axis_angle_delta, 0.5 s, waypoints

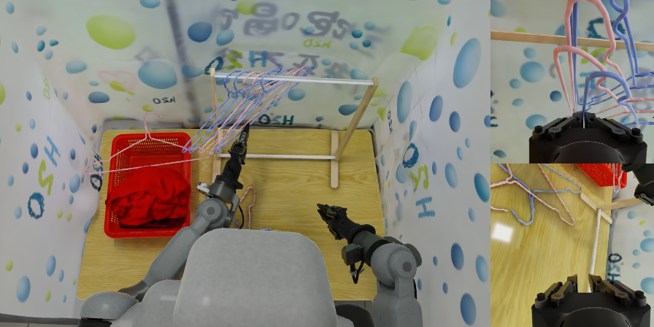R 355 -227 197, 60 43 -68, 66 21 72, 20. L 577 -7 266, 96 -27 8, -7 7 100, 5. Camera 12 -29 1352, 38 2 -93, 5 -100 0

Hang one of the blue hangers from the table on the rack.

right position: 0.0 0.0 0.0; rotation: -0.32 0.24 -0.92 0.1; gripper: 2.0
left position: 0.5 -0.5 -1.7; rotation: 0.51 0.80 -0.31 0.2; gripper: 0.0
